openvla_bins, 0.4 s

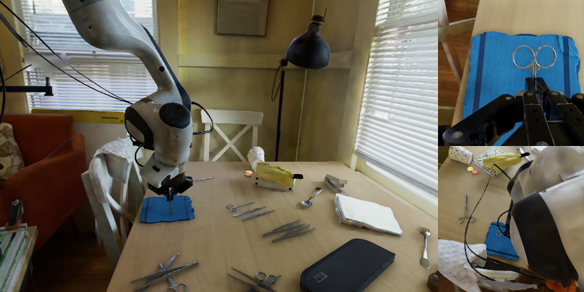R -154 156 847, -17 66 73, 97 -3 24, 5. Camera 432, 3 -96 -27

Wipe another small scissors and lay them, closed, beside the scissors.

120 123 153 128 128 128 0
